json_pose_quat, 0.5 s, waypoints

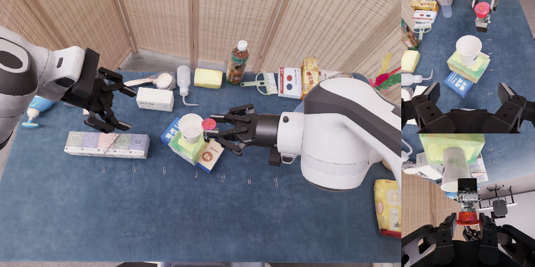R 491 -1 289, 16 90 -41, -96 23 12, 34. L 506 213 296, 6 -64 -76, -100 -9 0, 85. Camera 261 20 819, 36 2 -93, 11 -99 2
{"right": {"position": [0.491, -0.001, 0.289], "rotation": [0.392, -0.493, 0.680, 0.376], "gripper": 0.034}, "left": {"position": [0.506, 0.213, 0.296], "rotation": [0.232, 0.695, -0.632, 0.254], "gripper": 0.085}}

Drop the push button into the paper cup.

{"right": {"position": [0.511, 0.035, 0.307], "rotation": [0.452, -0.513, 0.597, 0.419], "gripper": 0.024}, "left": {"rotation": [0.231, 0.695, -0.632, 0.254]}}
